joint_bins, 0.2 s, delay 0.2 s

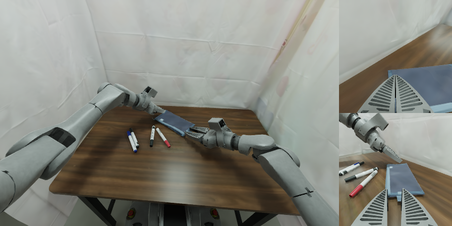R joints -84 -25 -1 -117 9 -30 38, 396 -86 39, 65 64 -42, 71 -71 1, 35. L joints 31 27 35 -77 -19 46 -34, 574 56 40, 51 -55 -66, -73 -68 0, 0. Base. Camera -111 24 567, 78 -1 -62, -1 -100 0

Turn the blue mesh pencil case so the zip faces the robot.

116 143 115 110 119 117 104 0 129 128 128 128 128 129 129 0 128 128 128
